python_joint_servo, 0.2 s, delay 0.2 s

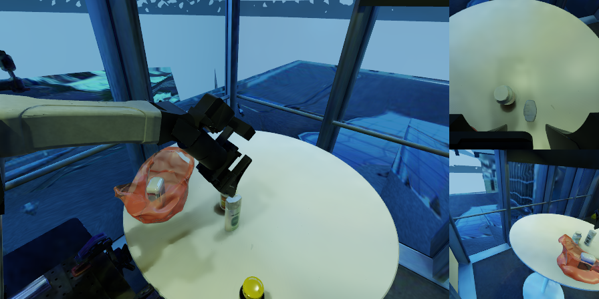R joints -10 110 96 -36 2 2, 479 -89 170, 63 -14 -77, -22 -97 0, 64. Camera 151 -358 553, 65 54 -54, 65 -76 4
arm.servo_j([-0.177, 1.924, 1.681, -0.630, 0.030, 0.040])
arm.gripper.move(0.064)

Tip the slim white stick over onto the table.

arm.servo_j([-0.183, 1.941, 1.653, -0.591, 0.050, 0.061])
arm.gripper.move(0.065)
